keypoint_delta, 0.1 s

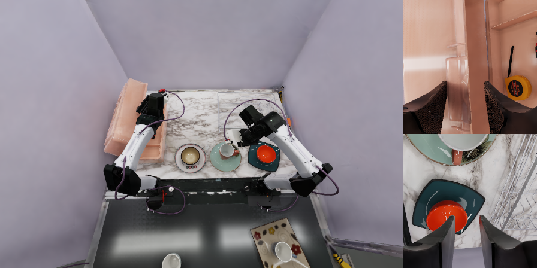R 227 720 361, -23 96 13, -17 -18 97, 27. L -313 668 528, -51 41 76, 59 81 -4, 45. Camera 950, 0 87 49, 100 0 0

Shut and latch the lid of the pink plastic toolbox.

R500500500501501496499499504 L529528505469479497488477491
